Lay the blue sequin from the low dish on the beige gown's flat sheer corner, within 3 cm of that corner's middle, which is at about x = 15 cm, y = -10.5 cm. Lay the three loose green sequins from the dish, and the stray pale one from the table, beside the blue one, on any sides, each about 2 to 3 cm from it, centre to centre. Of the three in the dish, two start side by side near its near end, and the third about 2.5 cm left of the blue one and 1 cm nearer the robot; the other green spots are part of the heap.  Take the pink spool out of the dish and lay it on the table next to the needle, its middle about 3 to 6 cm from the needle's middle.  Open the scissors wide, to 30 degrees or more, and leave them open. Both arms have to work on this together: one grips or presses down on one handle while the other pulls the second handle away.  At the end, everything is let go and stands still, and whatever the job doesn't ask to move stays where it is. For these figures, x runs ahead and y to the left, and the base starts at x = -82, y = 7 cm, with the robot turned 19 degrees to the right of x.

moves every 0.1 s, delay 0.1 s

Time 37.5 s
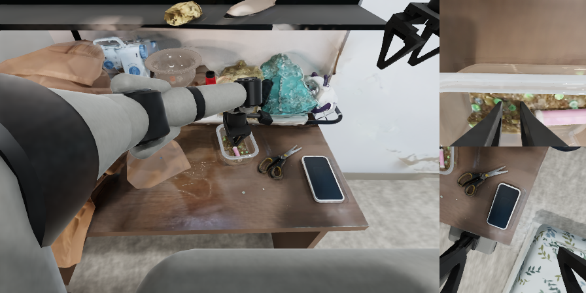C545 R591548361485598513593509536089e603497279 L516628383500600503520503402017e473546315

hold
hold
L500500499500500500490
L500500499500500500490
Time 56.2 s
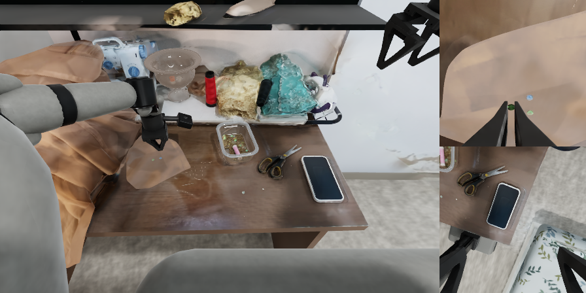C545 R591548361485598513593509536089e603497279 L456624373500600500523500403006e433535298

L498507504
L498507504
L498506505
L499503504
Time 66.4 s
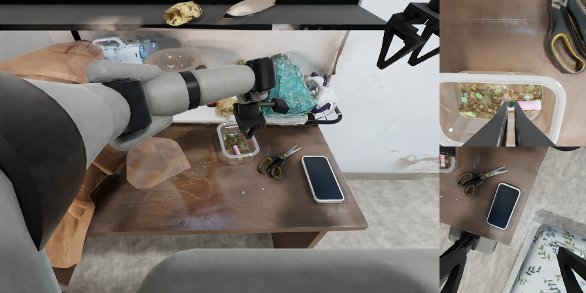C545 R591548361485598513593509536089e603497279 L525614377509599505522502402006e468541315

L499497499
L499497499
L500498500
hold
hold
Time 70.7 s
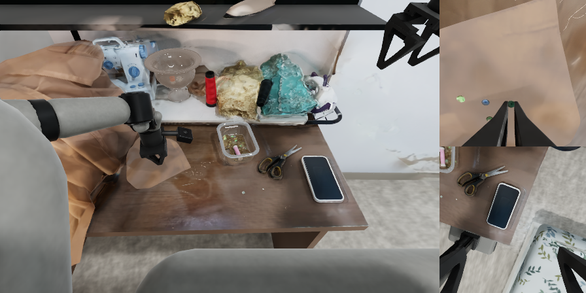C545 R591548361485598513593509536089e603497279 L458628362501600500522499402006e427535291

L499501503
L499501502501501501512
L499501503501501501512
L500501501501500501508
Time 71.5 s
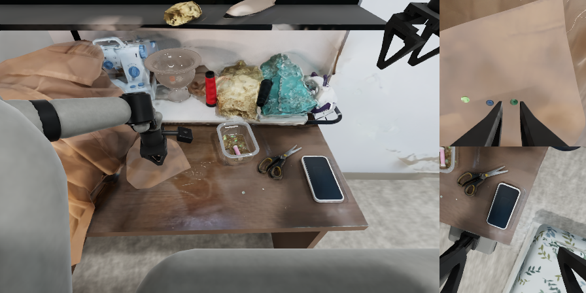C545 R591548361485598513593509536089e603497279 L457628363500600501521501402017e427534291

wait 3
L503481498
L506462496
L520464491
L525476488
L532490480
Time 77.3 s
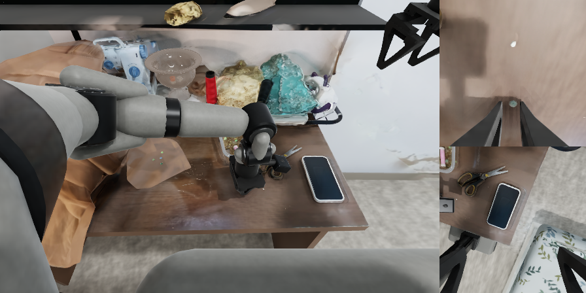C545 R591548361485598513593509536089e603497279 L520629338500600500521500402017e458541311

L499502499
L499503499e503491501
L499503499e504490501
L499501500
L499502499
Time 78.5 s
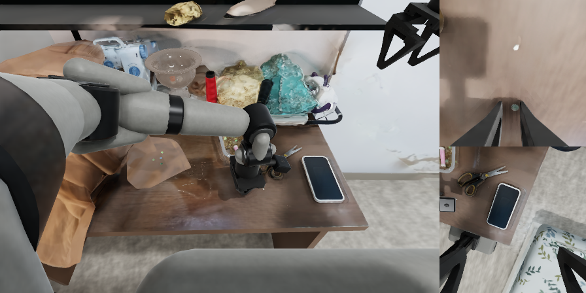C545 R591548361485598513593509536089e603497279 L520630339500600501521501402017e459539311

hold
L499501498500500500490
L499500498500500500490
hold
hold
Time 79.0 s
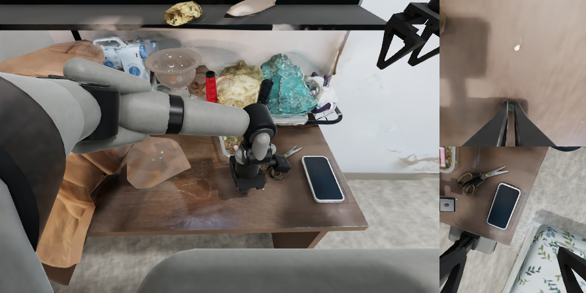C545 R591548361485598513593509536089e603497279 L520630339500600501521501402006e459539311

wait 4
L501493500
L501486500
L501476499
L498467502
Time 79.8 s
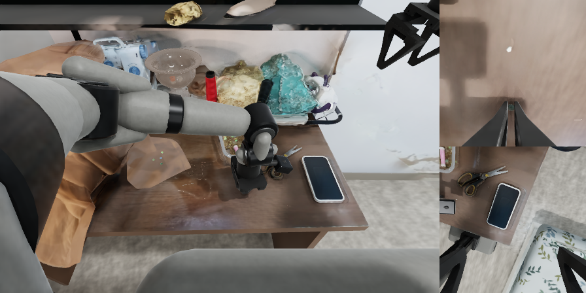C545 R591548361485598513593509536089e603497279 L521628338501600500520500402006e459538311

L499464504
L499465502e500468497
L499478501e501476498
L499489503
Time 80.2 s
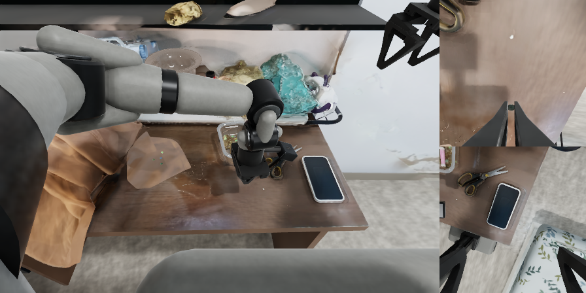C545 R591548361485598513593509536089e603497279 L521616338500600501521501402006e458530311

L501498500
hold
L501499498
L501499498
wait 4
L486499505
L472499510
L459499515
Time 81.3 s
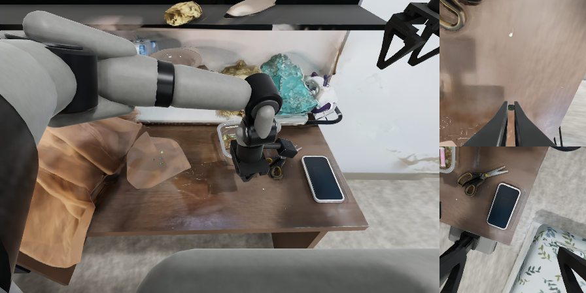C545 R591548361485598513593509536089e603497279 L517615339501600499520499402006e456526309

L460496517
L463497516
L463497517
L463498520
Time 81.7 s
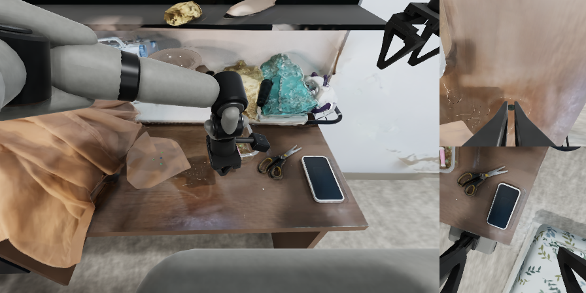C545 R591548361485598513593509536089e603497279 L504615343501600500520499402006e449520304

L464499523
L463500525
L464500525
L464501525
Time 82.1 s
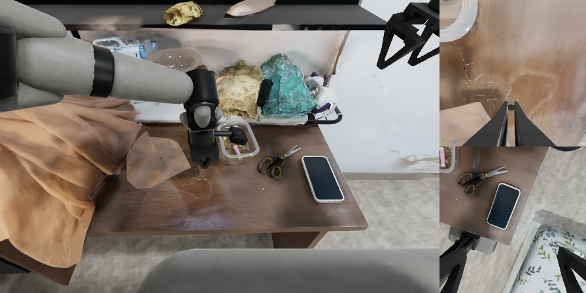C545 R591548361485598513593509536089e603497279 L492616350501600500520499402006e445517301

L465500526
L465501525
L465501525
L464502524
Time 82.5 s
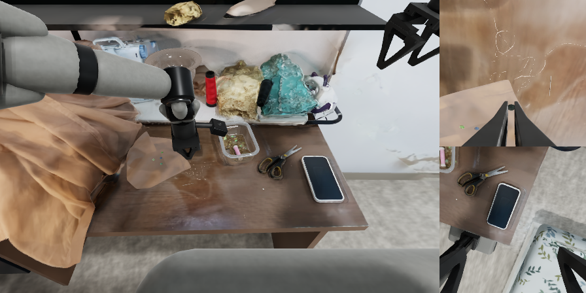C545 R591548361485598513593509536089e603497279 L478617361501600501520500402006e443517299

L466505522
L470509519
L476509515e496512502
L483505512e497510502
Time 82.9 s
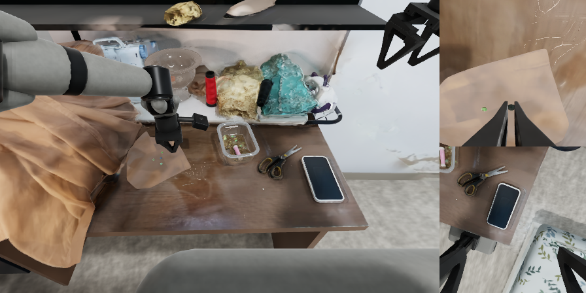C545 R591548361485598513593509536089e603497279 L467619367500600501520501402006e443519300

L491508507
L493511504
L496512503
L498509504
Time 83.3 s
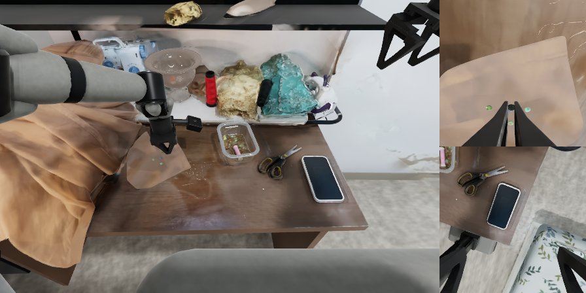C545 R591548361485598513593509536089e603497279 L464624368500600499521499402006e442522300

L499506506
L499505506
L498505505
L498504505
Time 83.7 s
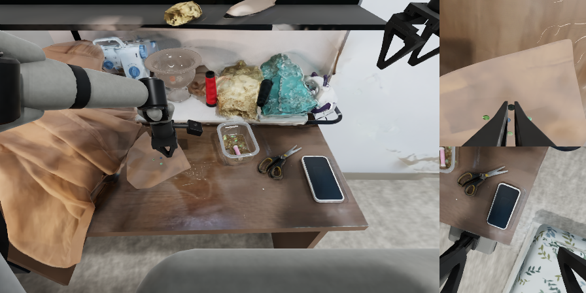C545 R591548361485598513593509536089e603497279 L464627368500600499521499402006e442525301

L497503505
L498500506
L498499505
L498498506
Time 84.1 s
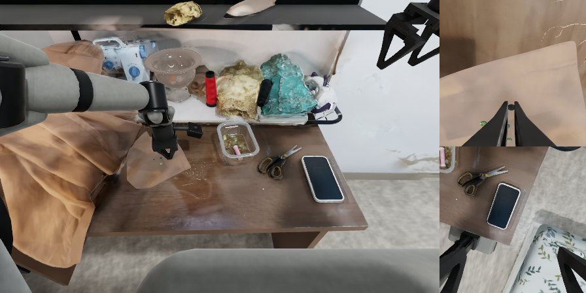C545 R591548361485598513593509536089e603497279 L464629368501600499521499402006e442526301

L498498505
L498498505501499500512
L498498505501499500512
L498498504501499501508
hold
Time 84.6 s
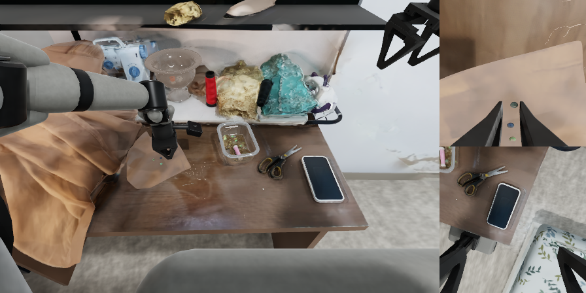C545 R591548361485598513593509536089e603497279 L464628369501600500522500402017e442526302

hold
L498499500
L498499500
L498499500
L498499500
L498499500
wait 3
R489510502500500501460 L500486499
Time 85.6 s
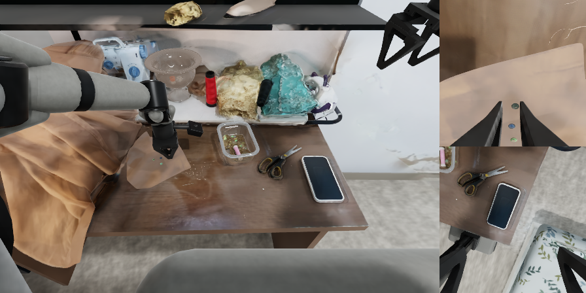C545 R591548361485598513593509536089e603497280 L464628370500600500522500402017e442525302

R478520505500499501460 L500473499
R474528505500498501460 L502465498
R473528506500498501479e489497507 L501469489500498495500
R474525506500498501495e487495508 L501478476500496492500
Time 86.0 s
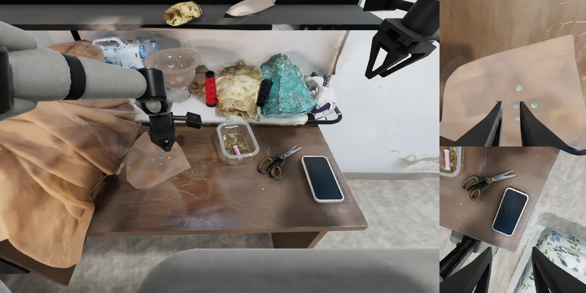C545 R581559362483598512592512537033e602500283 L464618370501600502522502402017e440520298

R475519508501498501500 L497482471501494491500
R471516510502497502500 L496485468501493491500
R474523507 L497485466502492490500
R474525506500498500500 L498485466502493489500
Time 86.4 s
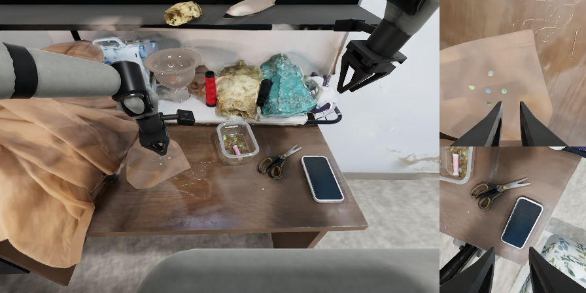C545 R572566364481597513591513539033e599500286 L463613359512599504530501405017e433514289

R473527506500498501500 L497487465502493489500
R473527506 L498486466502493489500
R474527505500498501500 L500486466502493488500
R473527505 L501485467503492488500
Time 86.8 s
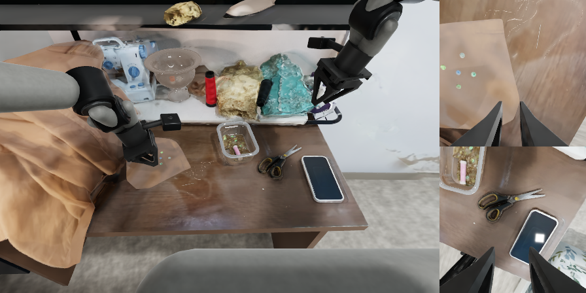C545 R562576367479597513590514542033e596503291 L461609346524597509540499408017e425509274

R473527505500498501500 L500486466503492488500
R473528505500498502500 L500485466502493488500
R474528505499498502500e485508515 L499484467503493489500
R474528505e482508516 L501484467503492488500
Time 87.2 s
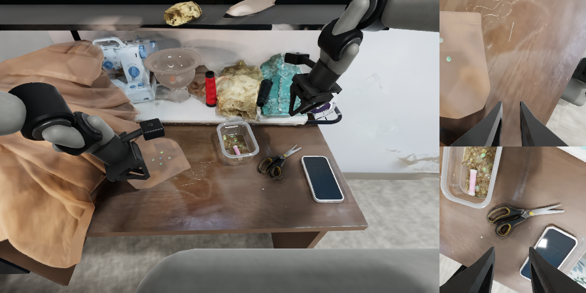C545 R551586369477596513588515544033e592508297 L459604332536592515549495413017e421506258

R471525505500498501500 L502484467503492488500
R468521507501497502500 L502489481502495492500
R472526506 L503493494501499496500
R473527506500498502500 L507495501
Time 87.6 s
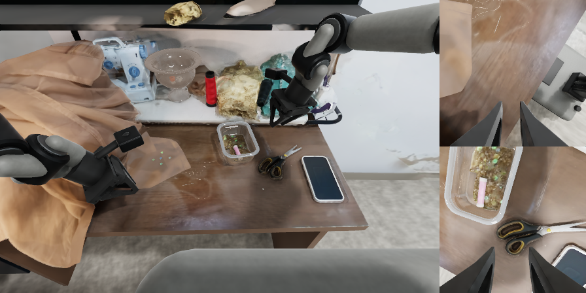C545 R540598371475596510587518546033e585514304 L457601322543587522557492418017e421504243

R470525506 L507496501
R470524505e478511513 L507496501
R473520504501499501500e478507510 L507495501
R476518500 L505496501
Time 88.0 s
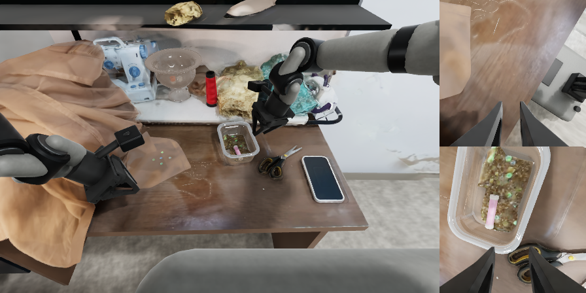C545 R530608372474596511586518548033e579520309 L458601322545587521556492417017e421504243

R477513501 L504497500
R482513500 L503498500
R489508499 L502499499
R491505500e488497502
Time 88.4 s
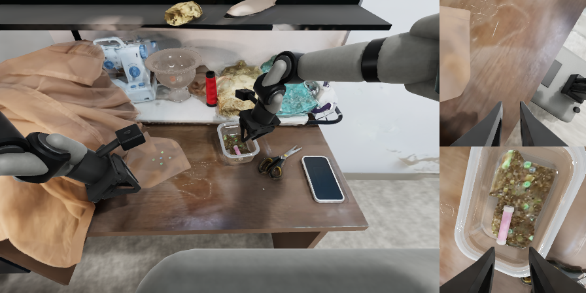C545 R523612372473596511585519549033e574522311 L458600322545587521555492417017e421504243

R492505502e486496502
R491505501
R489501502
R491502501
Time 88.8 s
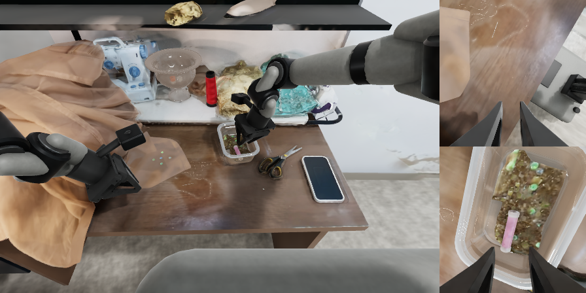C545 R520615372474596511586518549033e570523312 L459600322545587521555492417017e421504243

R493503501
R493504500e490498501
R494504500e489497501
R496501500
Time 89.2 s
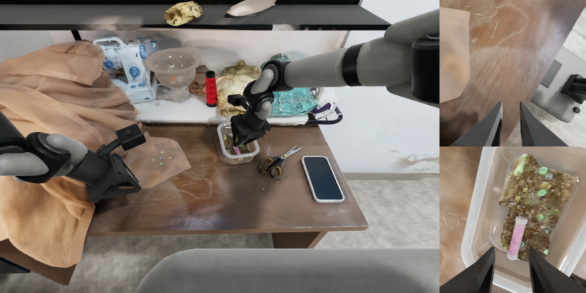C545 R518617372473596511586519548033e568523312 L459600322545586521555492417017e421504243

R496496503
R499497502
R499497502
R499497501
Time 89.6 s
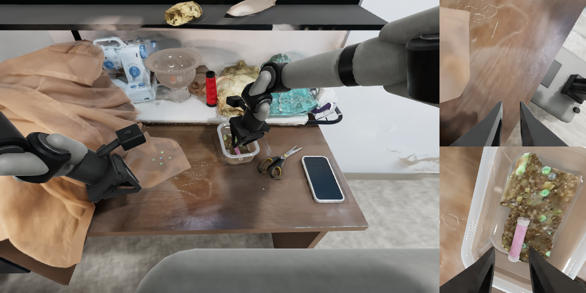C545 R517617372473596511586518548033e567523312 L459600322545586521555492417017e421504243

R499497501
R499498501
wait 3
R501502500
R501505500
R501506500
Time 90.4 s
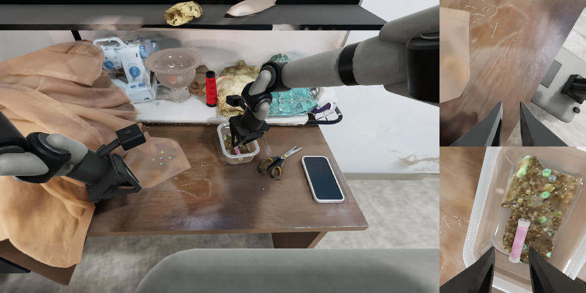C545 R517617372473596511586519548033e567523312 L459600322545586521555492417017e421504243

R501507499
R502509499
R502509499
R502509499
